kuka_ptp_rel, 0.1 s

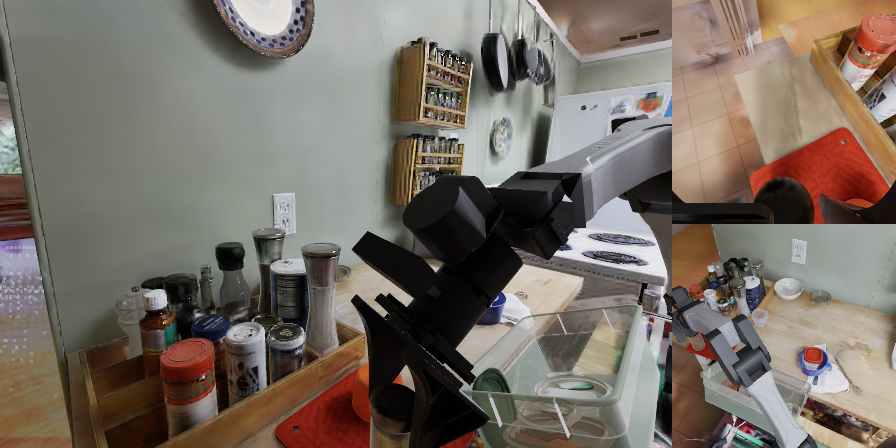R joints 69 132 111 -25 0 0, 214 542 86, 26 64 -72, 93 -37 1, 74. Camera 60 764 336, 74 -65 -19, -66 -75 1

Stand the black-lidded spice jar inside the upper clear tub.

PTP_REL {A1 -0.06, A2 0.21, A3 0.51, A4 -0.49, A5 -0.22, A6 -0.21}
GRIP(65.4)
